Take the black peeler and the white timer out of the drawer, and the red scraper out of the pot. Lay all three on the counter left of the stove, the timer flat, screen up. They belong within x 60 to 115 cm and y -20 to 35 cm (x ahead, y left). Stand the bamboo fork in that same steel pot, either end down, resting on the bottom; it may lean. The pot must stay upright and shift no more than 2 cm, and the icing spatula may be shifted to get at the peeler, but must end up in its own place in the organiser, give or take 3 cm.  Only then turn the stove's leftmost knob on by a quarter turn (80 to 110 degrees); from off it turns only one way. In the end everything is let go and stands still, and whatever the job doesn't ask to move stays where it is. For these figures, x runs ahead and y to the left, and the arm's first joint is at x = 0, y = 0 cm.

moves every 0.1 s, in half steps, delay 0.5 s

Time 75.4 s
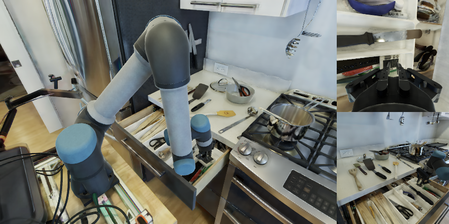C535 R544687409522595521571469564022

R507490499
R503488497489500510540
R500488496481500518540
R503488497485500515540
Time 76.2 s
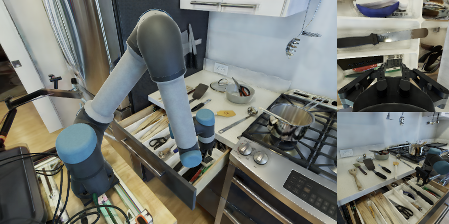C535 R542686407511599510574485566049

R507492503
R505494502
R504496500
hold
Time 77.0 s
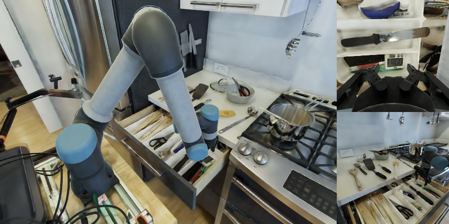C535 R543685407506600506574492566085

R503518503500502500500
R502524505497502501500
R500524504
R498524505498502504500
R497524503
R497522503
R497516503
R497514503497502501500
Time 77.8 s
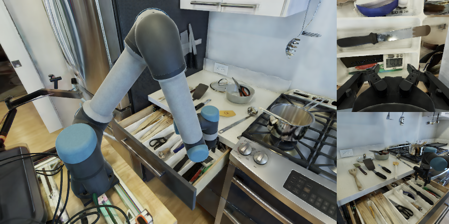C535 R544687408506600505575492566085

R497516503
R497518503
R497518503
R497514503498500504500
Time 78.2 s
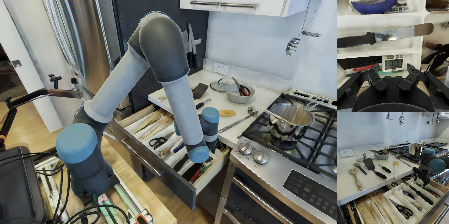C535 R544690408505600505576493565085

R497514501
R497514501
R497514501
R497514503
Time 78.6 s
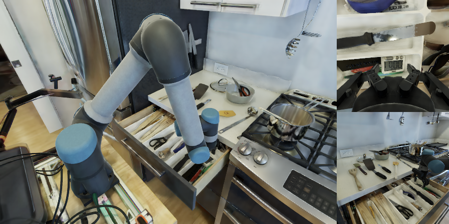C535 R544692409506600504576493564085

R497512503
R495512502
R496512500
R496512500
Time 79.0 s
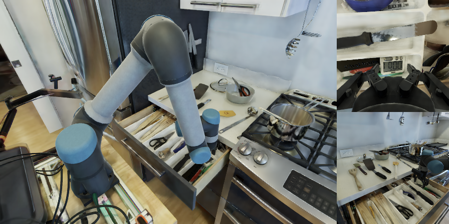C535 R545693409505600503576494564085

R496512500498500504500
R496512500
R496514500498500505500
R496514500
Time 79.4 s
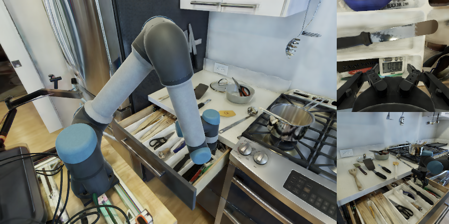C535 R545694410505600503576494564085

R496512500496500505500
R494512499
R494512499
R500500500500500500500
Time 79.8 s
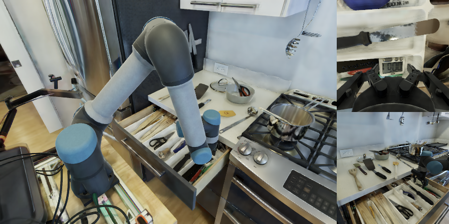C535 R545695410504600503576495564085

R500500500
R499494497
R498488499
R500486500
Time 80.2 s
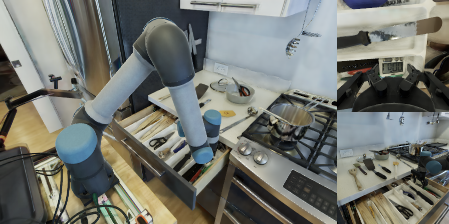C535 R545695409502600502576497564085

R498494499
hold
hold
hold
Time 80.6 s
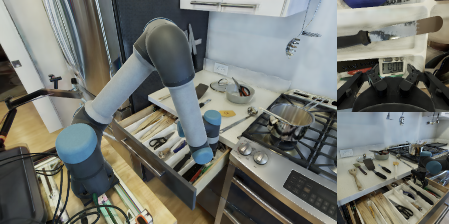C535 R545695409502600501576497564085

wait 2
R496500498
R495500498
R496502498
R498504499
R498504499
R496504498
R496504498
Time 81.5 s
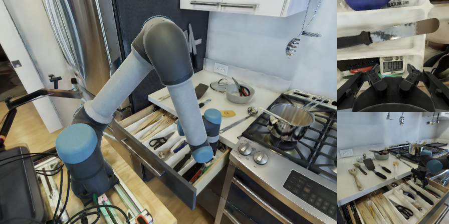C535 R545694409502600501576497564085

R496504498
R496504498
R498504499
R498504499
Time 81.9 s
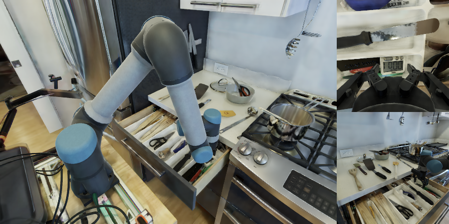C535 R545694409503600502576497564085

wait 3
R500502500
R500504500
R500506500
R500504500
R502504501
R502504501
R502504501
R502504501499500502500
